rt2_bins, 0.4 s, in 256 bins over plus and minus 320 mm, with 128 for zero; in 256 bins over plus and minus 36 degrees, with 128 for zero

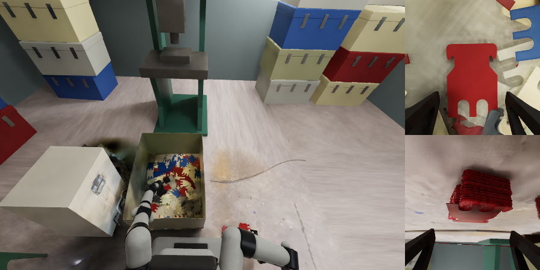R 258 -375 68, 66 7 -75, -10 99 0, 78. L 546 257 78, 31 -27 -91, -78 -62 -8, 69. Camera -45 -35 1349, 69 -1 -72, 2 -100 3

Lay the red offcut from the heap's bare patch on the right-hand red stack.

0 128 128 124 130 126 129 131 128 128 127 131 127 131 77
